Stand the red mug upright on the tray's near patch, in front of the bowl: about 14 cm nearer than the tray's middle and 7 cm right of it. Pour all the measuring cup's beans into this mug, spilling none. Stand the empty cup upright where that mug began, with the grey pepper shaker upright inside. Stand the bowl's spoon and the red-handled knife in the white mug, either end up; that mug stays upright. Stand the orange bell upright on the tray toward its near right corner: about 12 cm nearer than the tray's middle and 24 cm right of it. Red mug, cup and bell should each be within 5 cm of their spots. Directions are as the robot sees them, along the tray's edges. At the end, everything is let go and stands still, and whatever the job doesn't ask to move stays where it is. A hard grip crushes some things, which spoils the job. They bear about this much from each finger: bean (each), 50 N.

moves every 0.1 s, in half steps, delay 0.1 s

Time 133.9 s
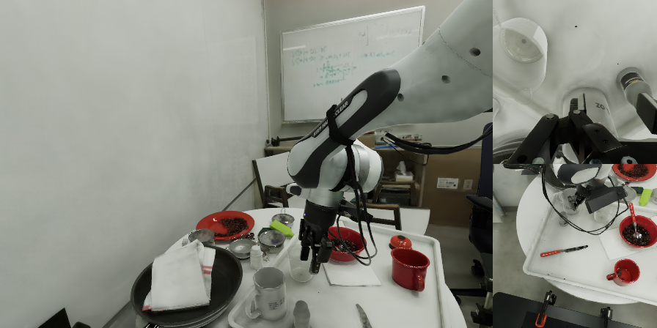C514 R534600381478597491517494402053e596473301

R481498458512518474500
R479496466512516476500
R481496477512514478500
R484496482509514480500
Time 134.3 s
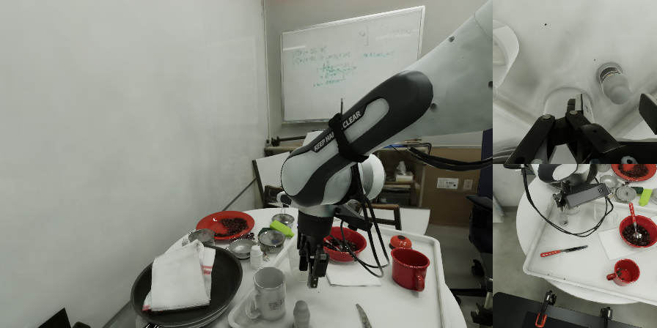C514 R530601371488599495508496400055e597475292

R485494484509512482500
R489494487508510483500
R490494489508510485500
R492494492508508485500
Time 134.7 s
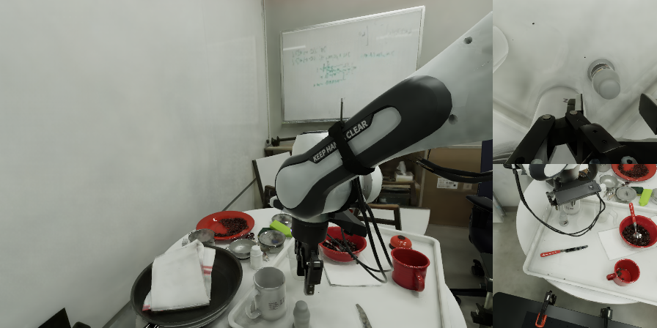C514 R528601367492600496504497400055e597477289

R492494492506508485500
R491494494506508485500
R491492494508508485500
R494492499507506487500
